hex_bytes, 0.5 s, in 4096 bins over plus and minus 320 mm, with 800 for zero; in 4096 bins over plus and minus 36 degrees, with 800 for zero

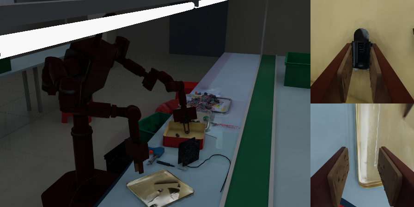R -75 808 1305, 10 98 -16, 55 -19 -81, 27. L 196 837 1797, 14 95 -29, -99 13 -6, 14. Camera 861, 0 34 94, 100 0 0

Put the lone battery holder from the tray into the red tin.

800800800800800800A2A80C8037FD800800800FFF
